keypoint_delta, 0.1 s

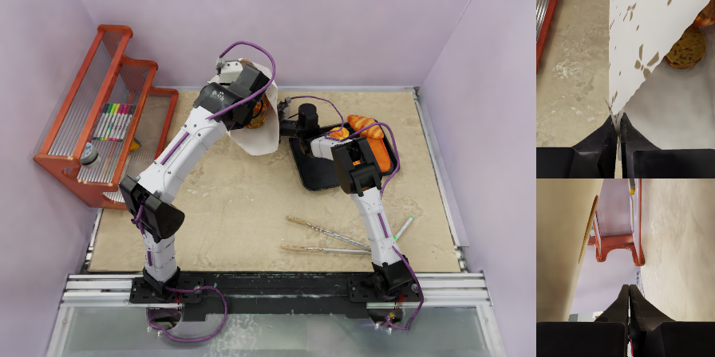R -45 900 649, -98 9 19, 8 99 -6, 0. L -104 695 546, -27 68 68, 96 11 26, 4. Camera 977, 0 88 47, 100 0 0

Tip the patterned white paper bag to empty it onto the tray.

R511479500500495501500495502 L502498500497496503506497505
